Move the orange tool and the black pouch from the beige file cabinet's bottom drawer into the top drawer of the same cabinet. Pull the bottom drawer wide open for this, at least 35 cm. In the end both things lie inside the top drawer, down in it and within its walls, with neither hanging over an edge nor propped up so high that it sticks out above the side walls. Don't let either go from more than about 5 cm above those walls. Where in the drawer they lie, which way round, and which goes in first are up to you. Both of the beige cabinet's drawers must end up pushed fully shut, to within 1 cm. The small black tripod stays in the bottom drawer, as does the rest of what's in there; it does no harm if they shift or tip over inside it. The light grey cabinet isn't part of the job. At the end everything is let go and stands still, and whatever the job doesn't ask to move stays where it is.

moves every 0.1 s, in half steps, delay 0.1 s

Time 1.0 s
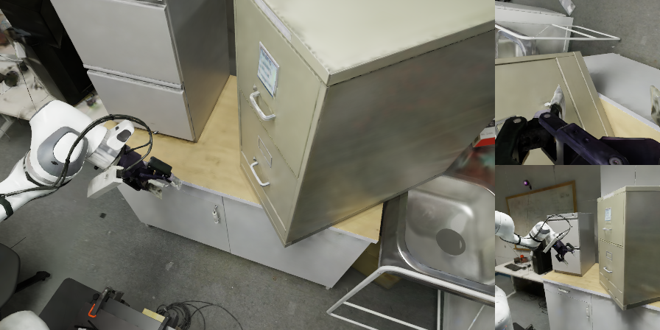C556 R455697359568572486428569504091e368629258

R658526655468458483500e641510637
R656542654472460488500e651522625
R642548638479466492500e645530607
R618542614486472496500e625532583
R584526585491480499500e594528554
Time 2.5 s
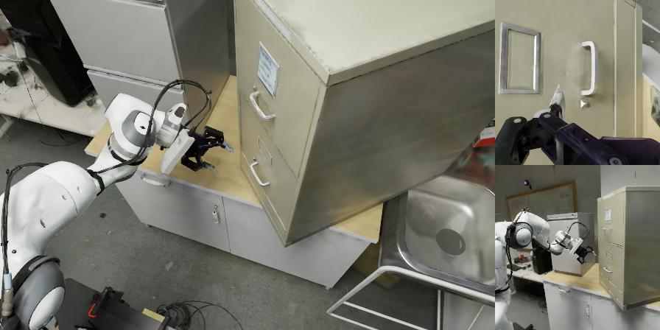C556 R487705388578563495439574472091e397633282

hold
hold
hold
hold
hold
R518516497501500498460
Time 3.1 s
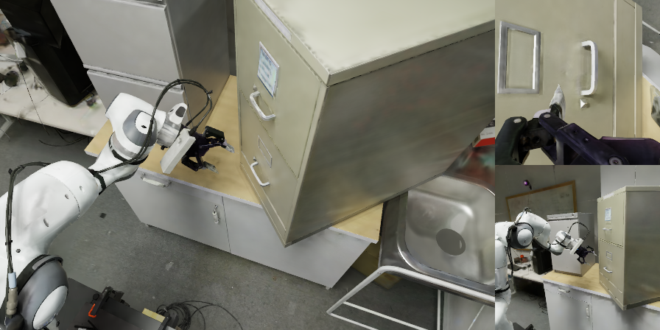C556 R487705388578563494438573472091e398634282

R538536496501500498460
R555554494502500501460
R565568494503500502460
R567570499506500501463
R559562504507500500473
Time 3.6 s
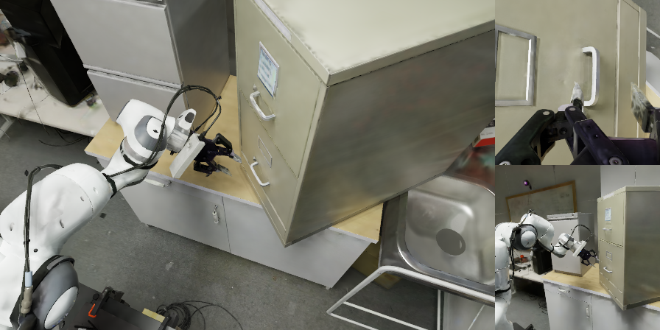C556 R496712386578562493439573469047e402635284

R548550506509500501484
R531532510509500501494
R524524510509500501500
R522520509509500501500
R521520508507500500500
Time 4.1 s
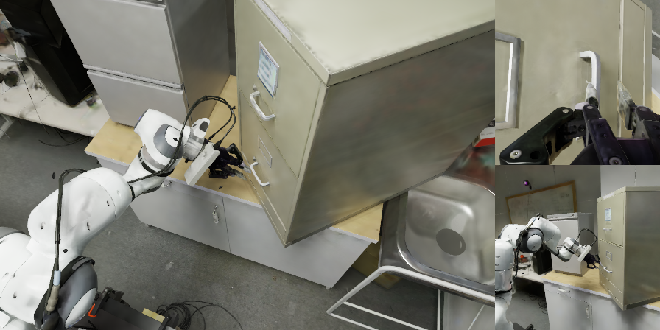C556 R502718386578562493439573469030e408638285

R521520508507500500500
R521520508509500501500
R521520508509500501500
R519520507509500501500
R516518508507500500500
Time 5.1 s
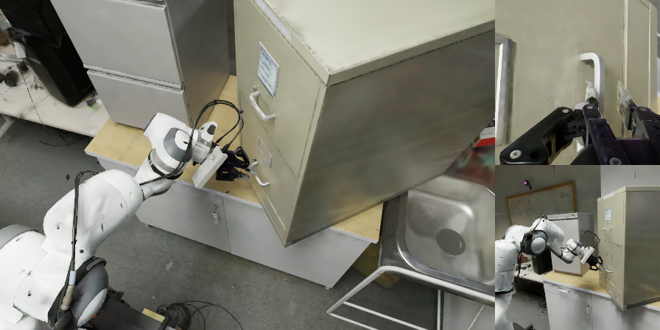C556 R507722386578562492439573470030e412640286

R503506507507500500500
R501506506507500500500
R500506504
R497504501
R496502500
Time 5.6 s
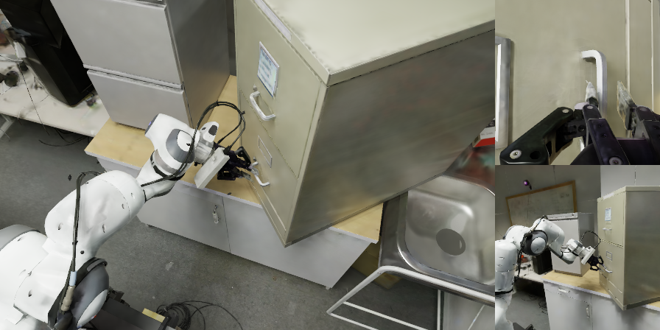C556 R508723387578563495438574473030e412640286

R494500499
R495500497
R496500495
R499500494
R500498493
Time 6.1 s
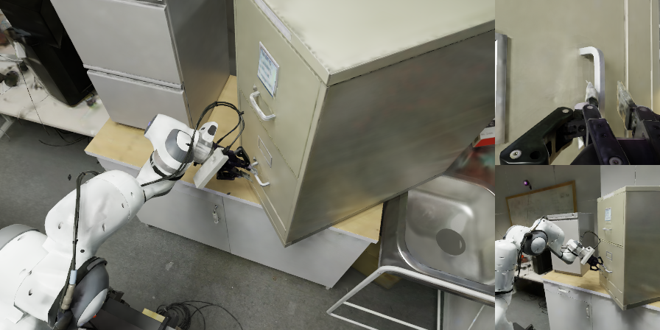C556 R507723387578563495438574472030e412640287

R500496496
R500496496
R499496497
R499496497
R499496497
R499496497
R499498497
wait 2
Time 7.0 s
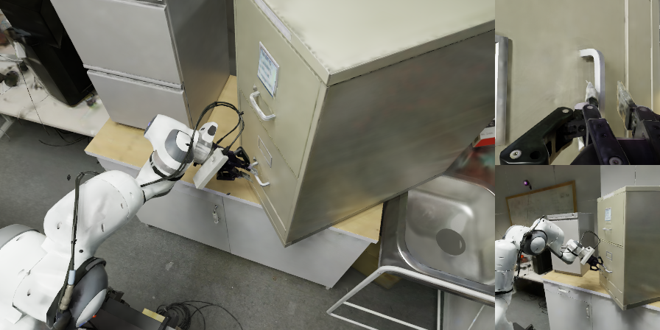C556 R507723387578562495439574472030e411640286

hold
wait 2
R500500500500500500470
R500500500500500500470
R500500500500500500473
R500500500500500500483
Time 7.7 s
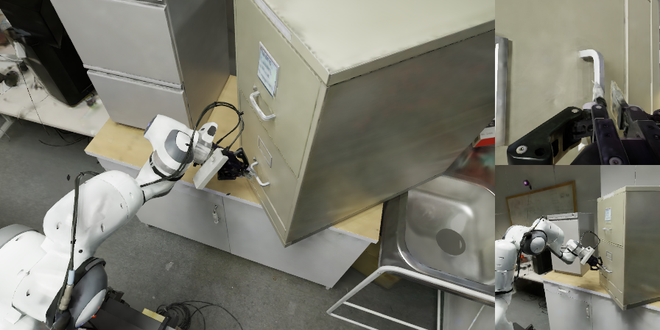C556 R507722387578562495439574472012e411640286

R498504499499500502488
R498504499499500502488
R498504499499500502488
R498504499
R498504499
R498504499
R498504499
R498504499
R498504499
R487504494
R476504490
R452504479
R429504467
R403504456
R383504446
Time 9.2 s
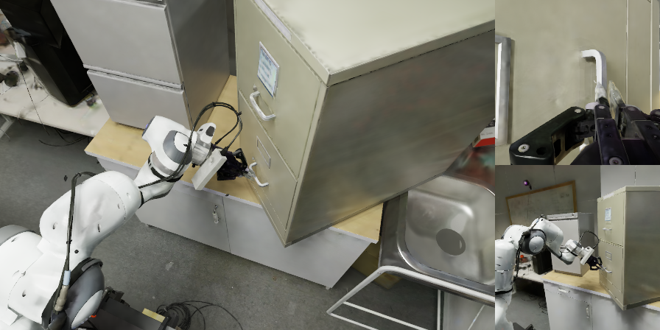C556 R505722385578562496440574471012e408638285

R377504444
R372504441
R372502441
R373502442
R373502442
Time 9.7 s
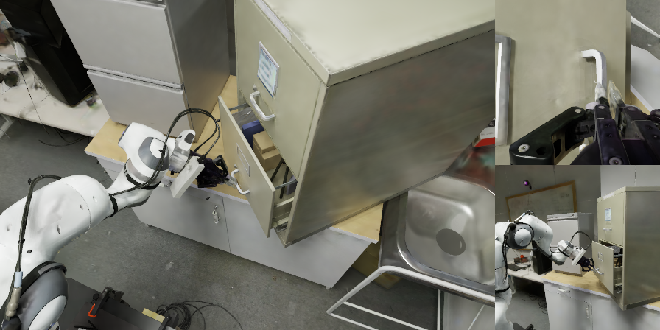C556 R488722378578562495439574471012e395633279

R373502442
R375502443
R375502443
R374502445
R374502445
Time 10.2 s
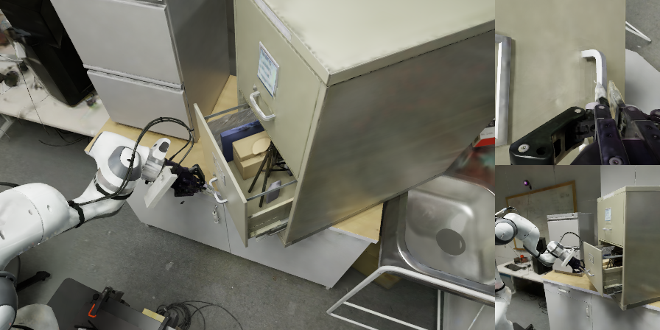C556 R471722370578563495439573471012e380629273

R376502446
R376502446
R377502447
R377500447
R377500447
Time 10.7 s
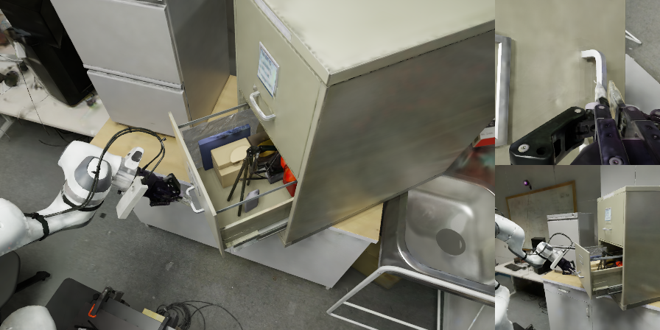C556 R454722362578563495439574471012e365630264

R379500448
R379500448
R379500448
R379500448
R379500448
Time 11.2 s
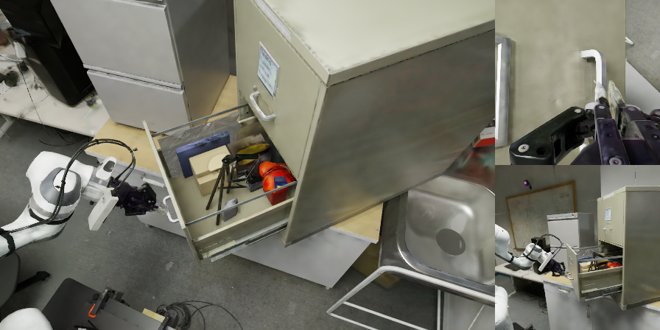C556 R437723354578563495439574472012e354632252

R379500448
R379500448
R379500448
R379500448
R379500448
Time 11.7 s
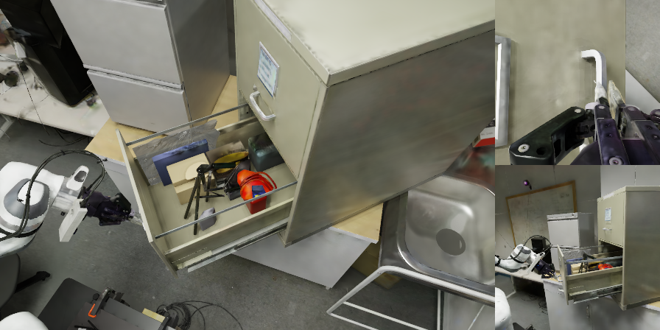C556 R420723347578562495439574472012e348636241

R379500448
R379500448
R385500450
R407500461
R416500464
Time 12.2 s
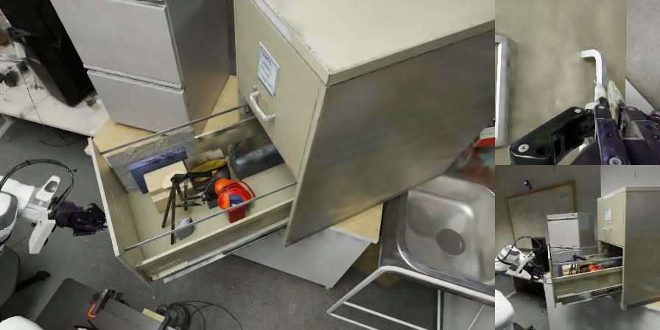C556 R403723339578562495439574471012e346640231

R426500471
R431500471
R434498473
R436498474
R439498476
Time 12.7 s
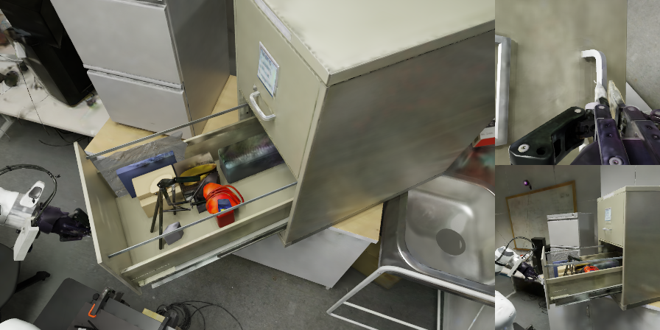C556 R397723336579562496440575471012e347642227

R442498476
R442498476
R442498476
R442498476
R447498479
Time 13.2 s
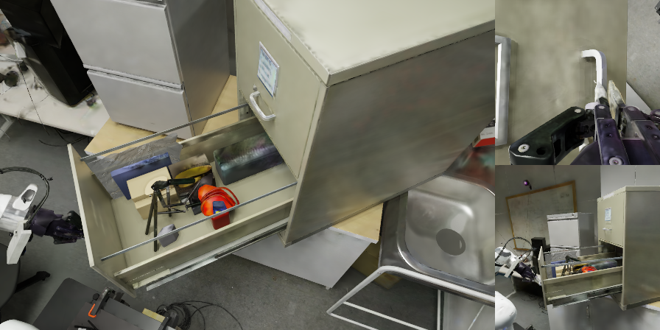C556 R394723335579562497440575471012e347642225

R452498482
R452498482
R452498482
R452498482
R452498482
R453498480
R452498482
R478500491498504503520
R500500500498504503520
R478478501501506503520
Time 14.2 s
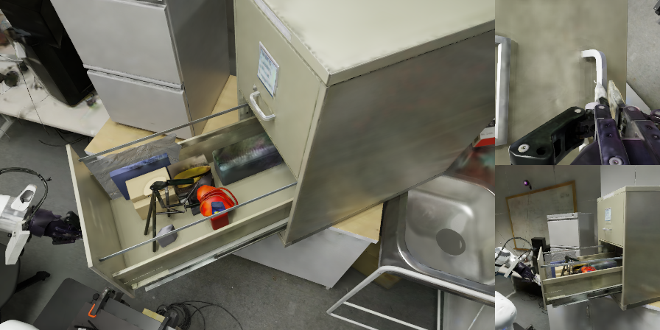C556 R394723334578562496440575471021e347642225

R458452507502506504510
R440410510511512505500
R426376513522518507500
R433352513531524510500
R446342511538528512500
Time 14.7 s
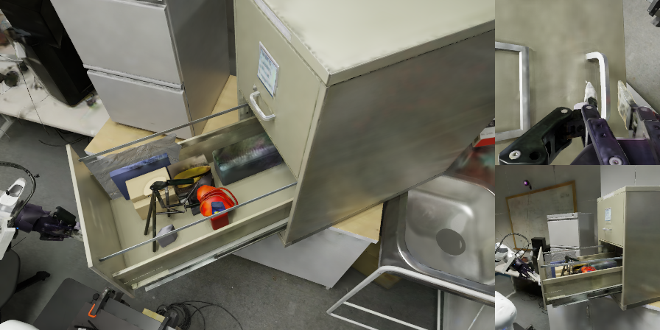C556 R387711334577564495437575481032e346643223

R466340509539530513500
R480344509542532512500
R495350508542534512500
R502354508542534512500
R511356512541536514500
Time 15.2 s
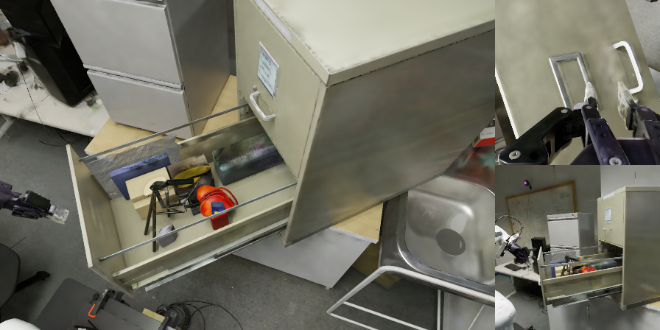C556 R386686335572569499432572513032e344646221

R517356515541534514500
R525356520541534514500
R532358525541534514500
R521396520529526511500
R507434516516516508500
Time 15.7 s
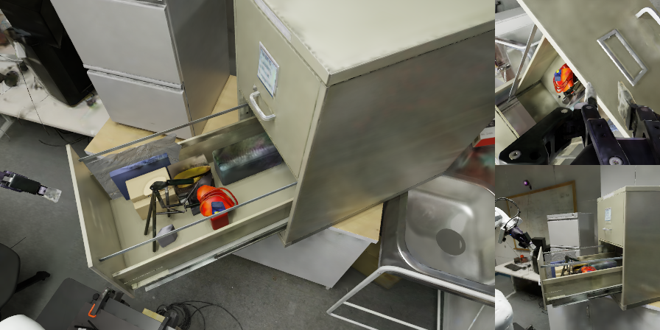C556 R393663337568573504433560543032e341647223

R493466512507508507500
R486480510503506507500
R487484509501504506500
R489482507
R492484509
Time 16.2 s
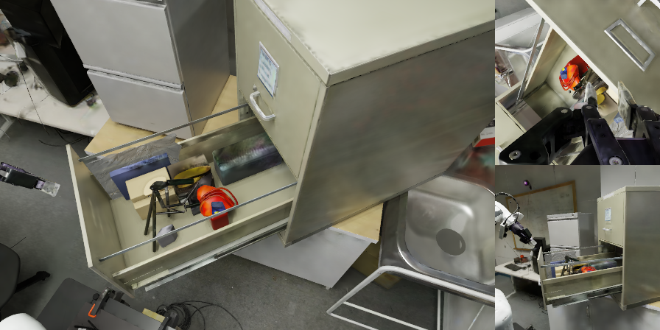C556 R393660338567574504433558547032e340646226

R495488508
R496494507
R498498503
hold
hold
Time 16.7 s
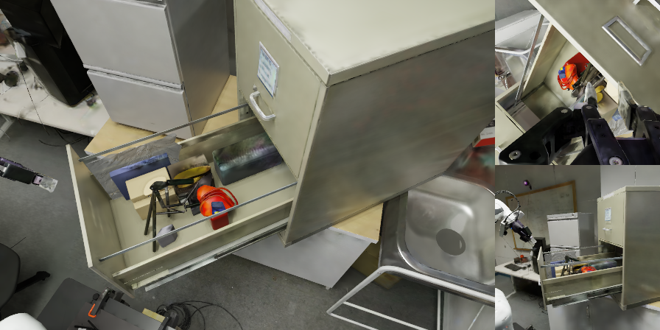C556 R392658339565576503432556548032e341644228

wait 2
R500500496
R502500497
R503500495
R502500497
R502500497
R502500497
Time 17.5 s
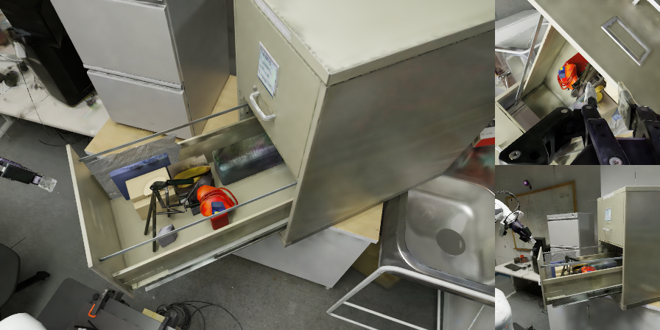C556 R391658339566575503433557548032e341644228

R502502497
R502502497
R503504499
R503504499
hold
hold
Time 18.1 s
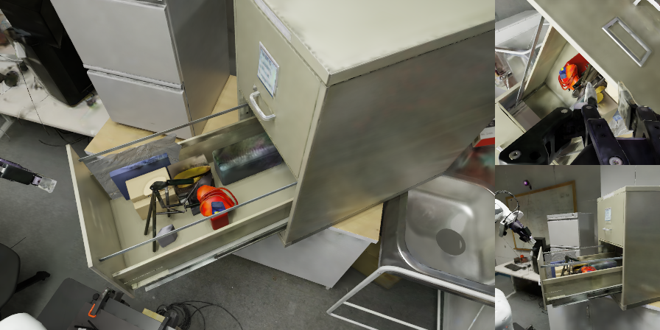C556 R392659339566575503433557548032e340644228

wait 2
R501498503e499500502
R504498509506504501500e493500507
R507496519511512505500e486500519
R511496531519520507500e474502534
R515492545527528510500e467500550
R521486558535536512500e460500567
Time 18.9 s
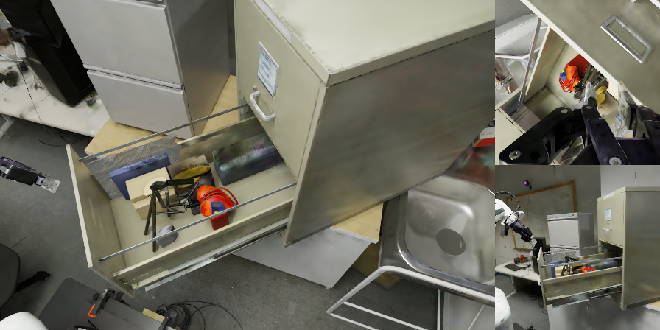C556 R394659340564577503436552556032e338645231

R528480569541544514500e458500582
R536476579547550515500e458500597
R546470588552556516500e464500610
R558466595556560516500e471500621
R573462602558564517500e480500631
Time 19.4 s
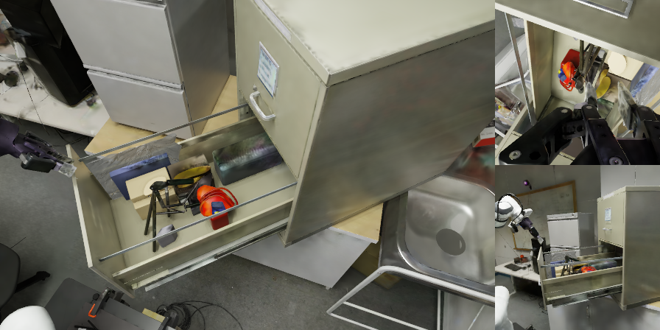C556 R402658353558582506454526585032e330646247

R587456606560568517500e490500640
R603452607563570516500e503500646
R619446605564572514500e519502646
R633444600565572512500e532502645
R646440591566574511500e549502641
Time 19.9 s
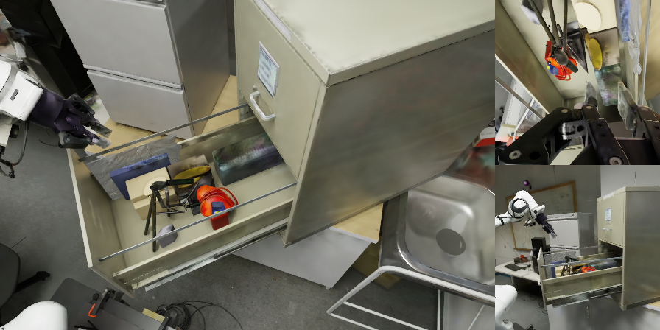C556 R422652371553583514494487599032e330647271

R656436583566572511500e562502635
R665434572565570510500e574502627
R670432559565568510500e583502616
R672432546561564508500e591502604
R667432534560560507500e595502590
